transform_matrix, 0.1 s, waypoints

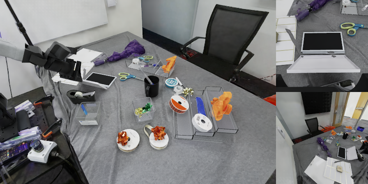R 358 18 132, 59 38 -71, 54 -84 -1, 51. Camera 269 -727 623, 40 63 -67, 81 -58 -6
matrix: 0.600 0.541 0.589 0.358 0.381 -0.841 0.384 0.018 0.703 -0.006 -0.711 0.132; gripper: 0.051

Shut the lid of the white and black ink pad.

matrix: 0.616 0.543 0.571 0.373 0.387 -0.840 0.381 0.023 0.686 -0.014 -0.727 0.096; gripper: 0.050
